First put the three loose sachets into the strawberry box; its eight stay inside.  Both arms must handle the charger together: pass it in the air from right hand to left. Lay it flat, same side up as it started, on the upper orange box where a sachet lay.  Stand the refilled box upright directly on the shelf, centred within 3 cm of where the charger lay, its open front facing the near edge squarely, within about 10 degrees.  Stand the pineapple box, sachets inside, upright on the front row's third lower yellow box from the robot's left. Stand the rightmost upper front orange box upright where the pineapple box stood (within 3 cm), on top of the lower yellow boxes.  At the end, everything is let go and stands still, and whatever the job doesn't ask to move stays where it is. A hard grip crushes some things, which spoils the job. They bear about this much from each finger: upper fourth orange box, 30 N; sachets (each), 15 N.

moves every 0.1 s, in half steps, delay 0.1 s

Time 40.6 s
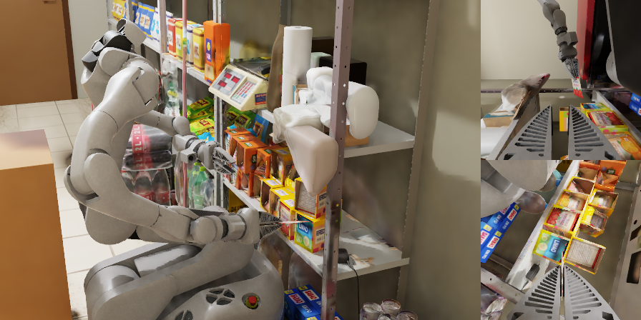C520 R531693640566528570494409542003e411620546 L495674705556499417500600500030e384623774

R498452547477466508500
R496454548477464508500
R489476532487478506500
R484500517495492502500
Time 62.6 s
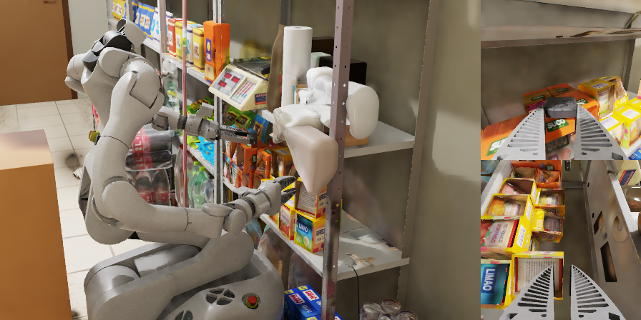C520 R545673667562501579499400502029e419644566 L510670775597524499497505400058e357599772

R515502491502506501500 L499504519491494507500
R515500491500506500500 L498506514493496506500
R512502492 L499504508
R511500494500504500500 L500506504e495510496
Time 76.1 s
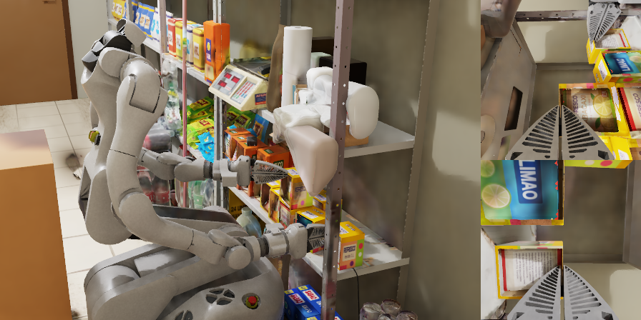C520 R577701640592499538499400500001e425657591 L541673688599499487501600500001e386652744

R496504509 L500502496
R497504507 L501502496
R498502506 L501502496
R499502504
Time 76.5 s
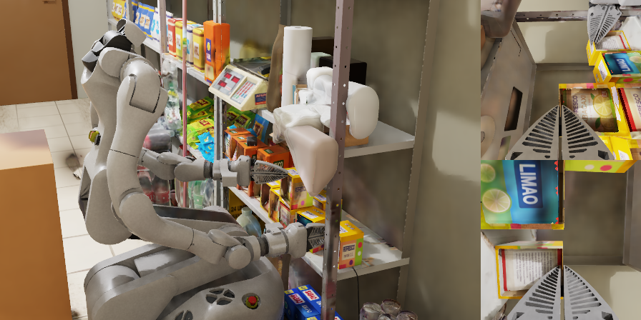C520 R577701641592499539499400500001e425657591 L541673688599499486501600500001e386652744

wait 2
R499502502500500500531 L499502497499500502530
R500500500500500500531 L498502499499500502529
R491498494500500500520 L470498501500498500519
R484496487 L440500504
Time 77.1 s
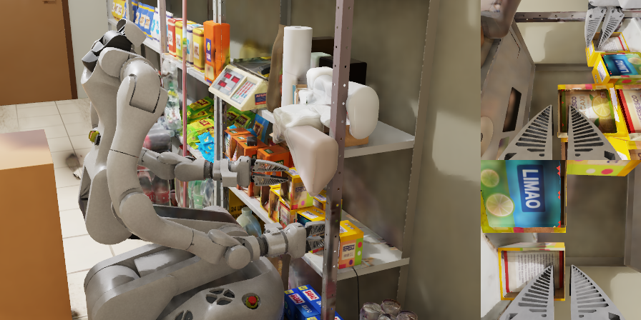C520 R576702642592499540499400500030e424657591 L540673687599500486500600500028e385652744

R480498485 L438502503
R481498482 L449506529500494500500
R480496479 L456506556501492498500
R482496480 L458510561500492500500
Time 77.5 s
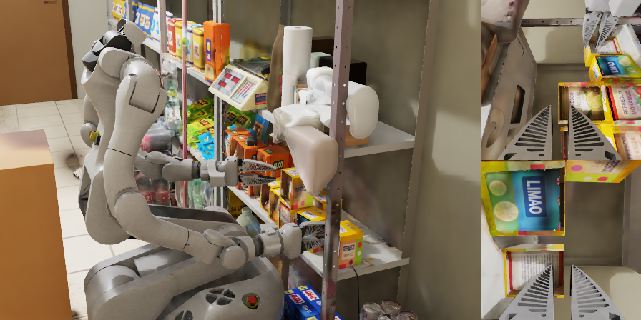C520 R572702641592499540499400500030e421656590 L530674690599499488501600499029e377649745

R481496482 L463510560502492501500
R480496481 L465506566502490501500
R480496479 L468506565500492500500
R480494479 L472506564500492500500
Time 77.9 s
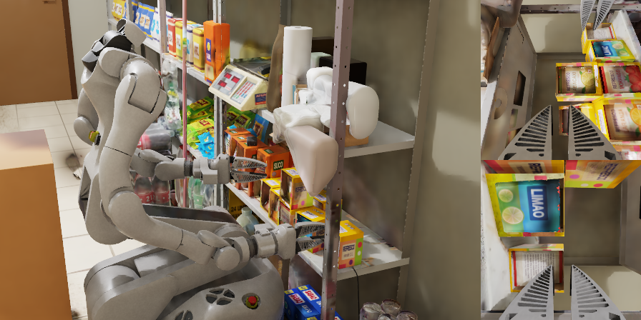C520 R567702640591499541499400499030e417654588 L522676704600499495501600499029e370643750

R480492479 L475504568500494500500
R482492480 L476502566500494500500
R482494480498504499510 L479504563503494499500e476474516
R481494482498504499510 L481504568503494499500
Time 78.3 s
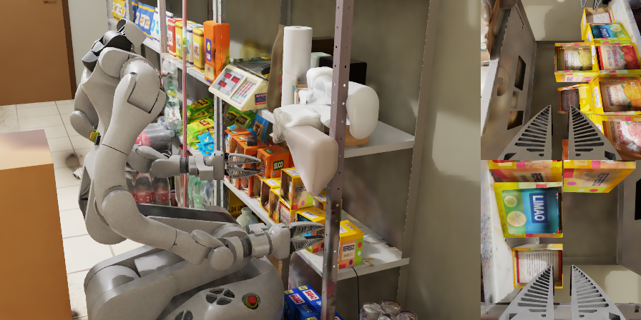C520 R563701639591499541500400499033e414653587 L518676716600499499501600499029e367638754

R481494482498502499506 L483508564500494500500
R481494482 L485506563
R480492481 L490504567502496501500
R481492482 L492504563502494501500
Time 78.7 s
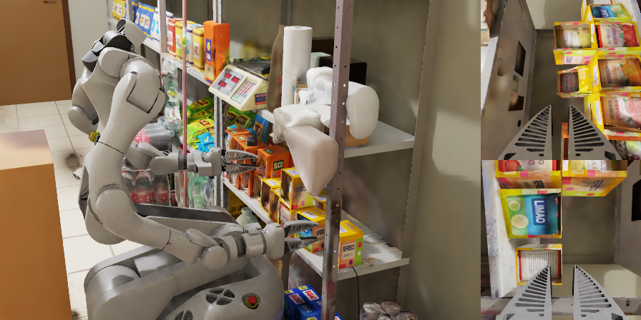C520 R559700638591500541500400500040e410651586 L516677730600499503501600499029e364633758

R481492482499504497510 L495504565
R481492482499504497510 L498504568500496500500
R481494482500502500505 L501502561502496501500
R489494485 L500502537
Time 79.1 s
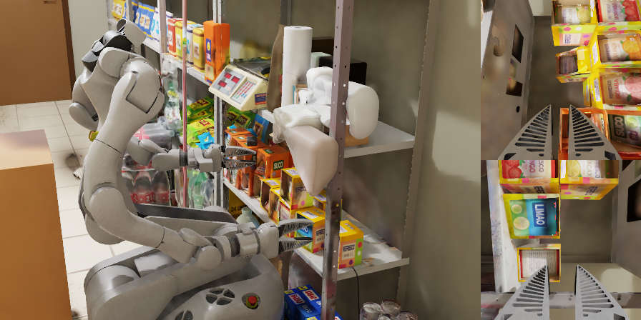C520 R554699637592499540500400500049e407649584 L515679745600500507500600499029e364629761

R493494486 L501500530501498498500
R492494488 L499498534
R493494486 L501496535501496498500
R495494485 L502496527e497498501
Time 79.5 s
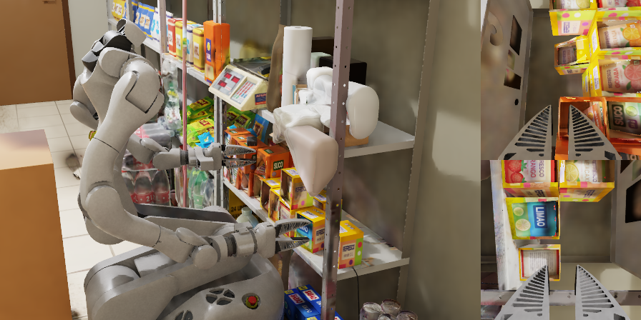C520 R552699636591500541500400499049e405648584 L515680751600499508501600499029e364628763

R495494485 L502496522
R497494486 L501498520
R499496487 L500498515
R501496487 L501496513
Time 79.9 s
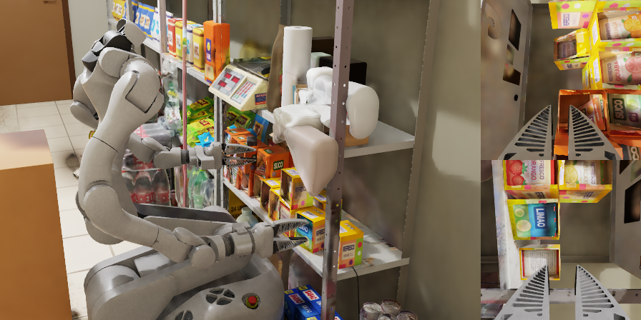C520 R551699636591500541500400499049e404648583 L515680755600499509501600499029e364627763

R499496487 L501494513502498501500
R499496487 L502492516
R499494487 L500496515
R501494487 L500498511
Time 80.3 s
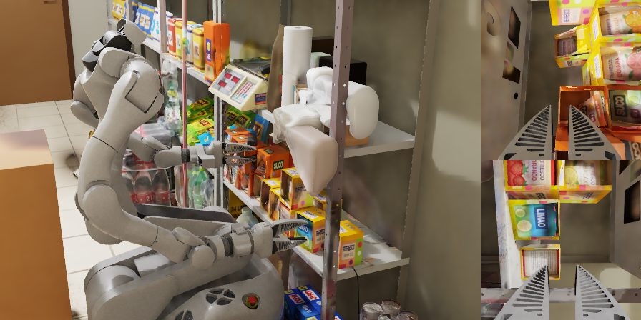C520 R551699636591500541500400499049e404647583 L516679757600500510500600499029e364627764

R503494488 L500500504
R503494488
R503496488
R502498490 L502496501
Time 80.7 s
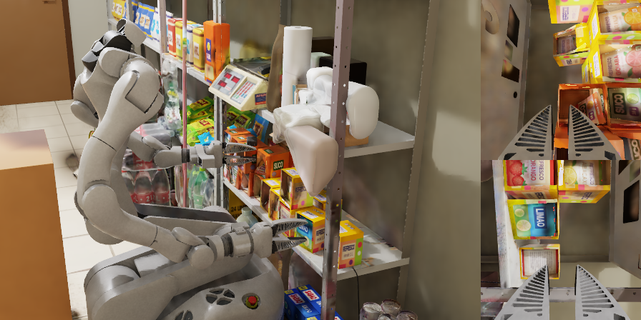C520 R550698635592500540500400499049e403647583 L516680758600500510500600499029e364627764

R502498494 L502496501
L500496500
hold
hold
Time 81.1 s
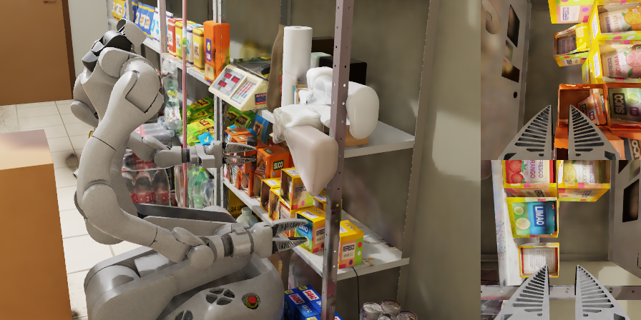C520 R551698634592499540499400500049e403647583 L516679757600500510500600499029e364627764

hold
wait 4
L518500503
L535500505501498498500
L543498505
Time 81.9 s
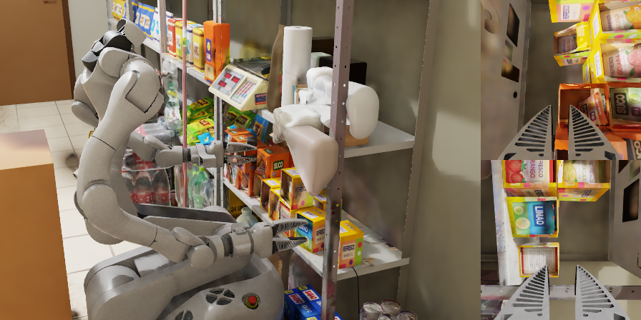C520 R551698634592499540499400500049e403647583 L518680758599500510501600500029e366628764

L541496506
L530496501
L516500498500500500476
L506502496500500500476
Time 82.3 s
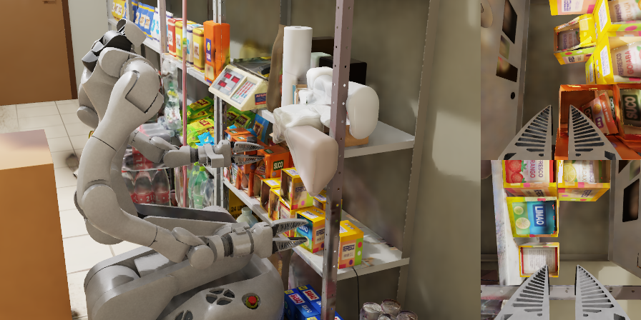C520 R551698634592499540499400500049e403647583 L524679759599499511501600500021e369631763

L501502496500502500494
hold
hold
hold
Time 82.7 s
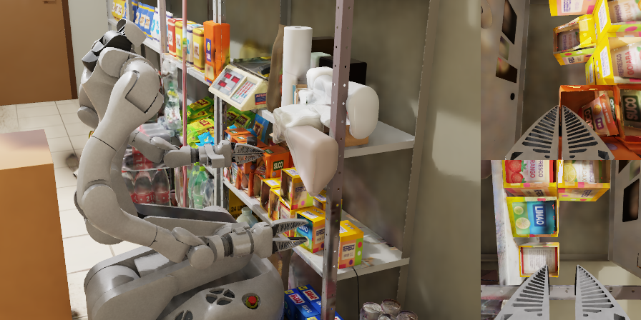C520 R551698634592499540499400500049e403647583 L524679759599499511501600500002e369631763

L501490498
L501478498
L499474502
L497476503
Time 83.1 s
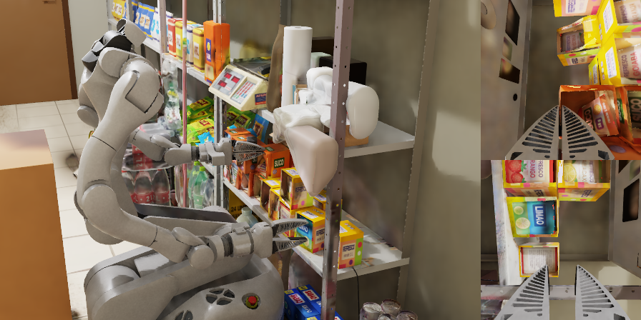C520 R551698634592499540499400500049e403647583 L525675758599498510502600500002e369630764

L497486501
hold
L497502501
L499502504
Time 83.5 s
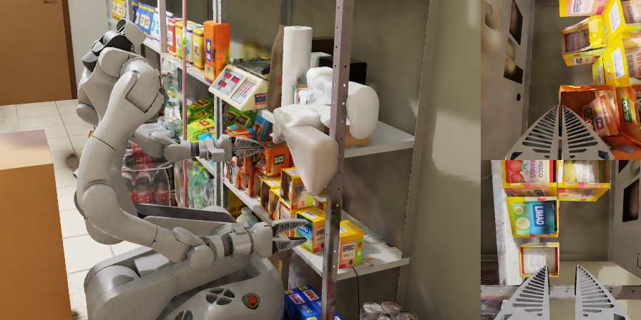C520 R551698634592499540499400500049e403647583 L524673758599499510501600500002e368629764

L499502504
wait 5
L510488474
L523476449499498502500
L518478460
L519482463
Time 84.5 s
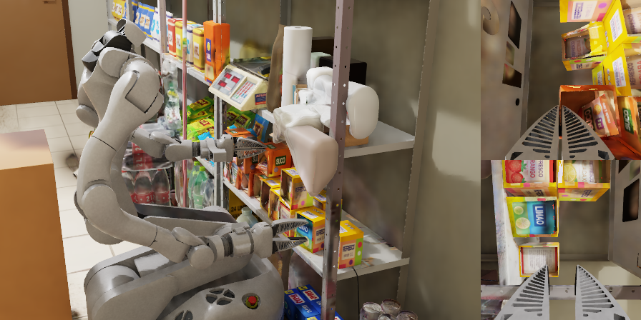C520 R551698634592499540499400500049e403647583 L527671753599500511500600499002e369631763

L523490447
L519486463
L520494471
L520506465
